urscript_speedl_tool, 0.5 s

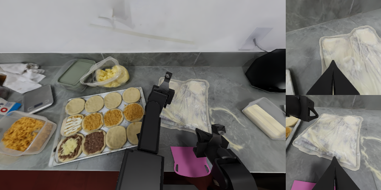R 225 441 102, -7 56 83, 100 0 9, 0. L 113 445 316, 34 61 71, 90 -1 -43, 0. Camera 493, -1 84 54, 100 1 0

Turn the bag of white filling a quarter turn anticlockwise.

speedl(in_tool([0.001, 0.003, 0.001, 0.00, 0.00, 0.01]), a=5) # right
rq_move(255) # right
speedl(in_tool([0.000, 0.002, 0.001, 0.00, 0.00, 0.00]), a=5) # left
rq_move(255) # left
